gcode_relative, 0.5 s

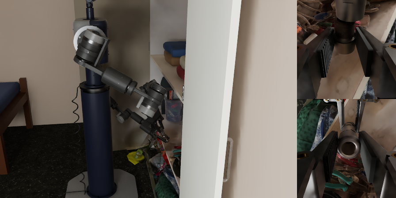R 398 -101 156, 37 30 -88, 71 51 48, 25. L 442 -65 61, 68 -64 -36, -72 -50 -47, 25. Camera 80 -1768 977, 13 93 -34, 99 -14 0

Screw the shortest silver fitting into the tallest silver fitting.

T1 G91 G1 X3.4 Y-0.3 Z0.1 A0.0 B-0.2 C0.1 S6.8
T2 G91 G1 X0.0 Y0.0 Z0.0 A0.0 B0.0 C0.0 S7.3
